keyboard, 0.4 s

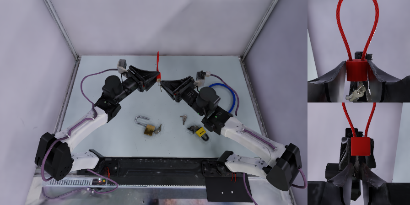R 41 612 451, -64 -3 77, 10 99 12, 14. L 5 616 494, 74 -9 67, 0 -99 -13, 32. Camera 966, 0 86 51, 100 0 0

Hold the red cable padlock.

R> x14 L> x32
